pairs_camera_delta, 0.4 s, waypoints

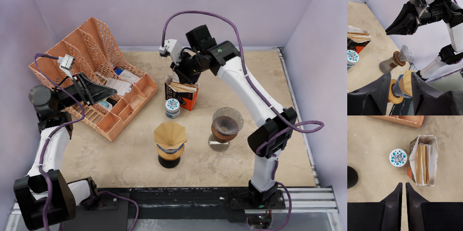R 29 -130 879, -56 9 83, 40 -84 36, 6. L -195 -80 773, 88 -44 18, 26 13 -96, 34. Camera 966, 0 -48 -88

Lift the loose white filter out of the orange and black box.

R: position x=+4 y=-49 z=+114 rotation rx=+5.4 ry=-5.9 rz=+1.3 grip=-2 | L: position x=+0 y=+0 z=+0 grip=+1
